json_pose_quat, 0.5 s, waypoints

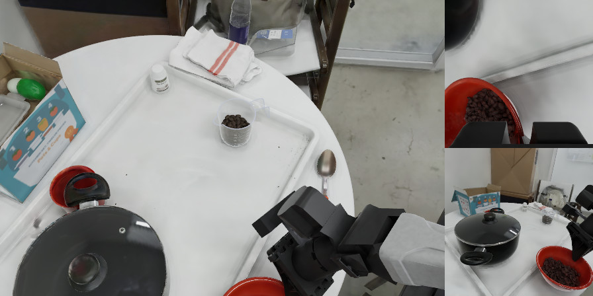R 236 27 71, 34 25 -91, -23 -91 -33, 3. Camera 268 206 776, 27 -45 -85, -85 -52 0
{"arm": {"position": [0.236, 0.027, 0.071], "rotation": [0.150, -0.966, 0.144, -0.155], "gripper": 0.003}}

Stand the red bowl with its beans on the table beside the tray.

{"arm": {"position": [0.230, 0.039, 0.044], "rotation": [0.169, -0.964, 0.117, -0.166], "gripper": 0.000}}
